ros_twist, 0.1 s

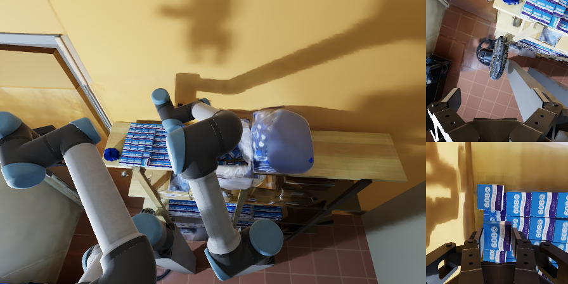R 575 225 50, 15 0 -99, -99 0 -15, 33. L 163 498 355, 2 0 -100, 33 -95 0, 85. Camera -151 -36 1126, 51 3 -86, 5 -100 0

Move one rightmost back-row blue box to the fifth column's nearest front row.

right_twist: {linear: {x: -0.030, y: 0.017, z: 0.000}, angular: {x: 0.00, y: 0.00, z: 0.00}}
right_gripper: {position: 0.000}
left_twist: {linear: {x: 0.000, y: 0.000, z: 0.000}, angular: {x: 0.00, y: 0.00, z: 0.00}}
left_gripper: {position: 0.085}
